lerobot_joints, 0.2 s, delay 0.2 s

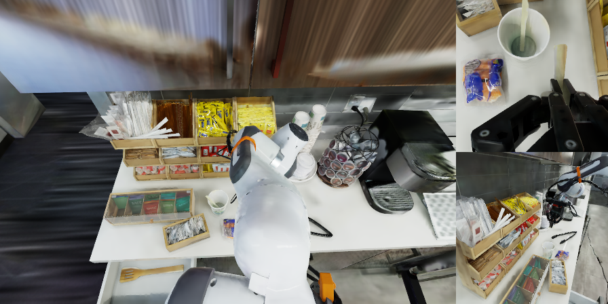R joints -11 11 -3 -113 28 120 62, 584 -61 206, 6 40 -91, 100 -5 4, 9. Camera 160 -2 943, 61 0 -79, 1 -100 1
{"j1.pos": -11.4, "j2.pos": 10.8, "j3.pos": -3.4, "j4.pos": -113.4, "j5.pos": 28.2, "j6.pos": 119.8, "j7.pos": 62.2, "grip.pos": 10}

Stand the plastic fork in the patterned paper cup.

{"j1.pos": -13.7, "j2.pos": 0.3, "j3.pos": -2.7, "j4.pos": -127.3, "j5.pos": 62.8, "j6.pos": 115.7, "j7.pos": 57.5, "grip.pos": 0}
